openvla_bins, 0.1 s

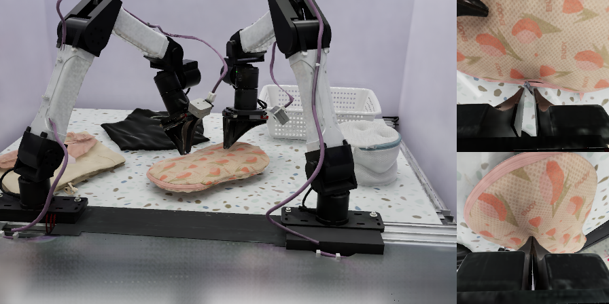R 4 -16 1325, -5 97 22, 29 22 -93, 0. L -109 -8 1362, 39 92 3, -65 30 -69, 14. Camera 547, 1 -93 -37

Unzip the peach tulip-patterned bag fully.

128 128 128 128 128 128 0 123 130 124 127 123 124 35
